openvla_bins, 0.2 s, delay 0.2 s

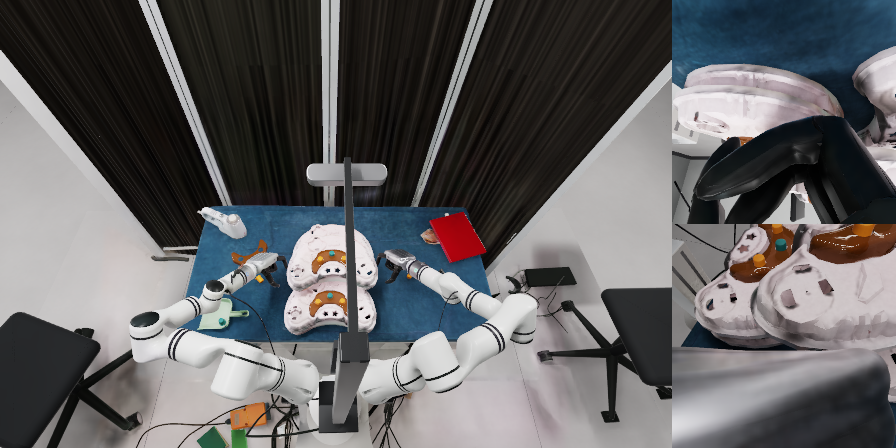R 175 180 1291, -63 63 45, -34 -75 57, 73, tips -19 82 132, -29 141 144, -35 81 101, -52 80 94, -58 82 63. L -201 191 1277, 63 61 48, 27 -75 60, 73, tips 12 79 137, 23 138 149, 29 81 93, 42 77 76, 60 72 74. Camera 1278, 2 -56 -83

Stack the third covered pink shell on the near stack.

128 143 117 127 127 128 198 128 128 128 128 128 128 128 128 128 128 128 128 128 128 128 128 142 118 128 129 127 207 128 128 128 128 128 128 128 128 128 128 128 128 128 128 128
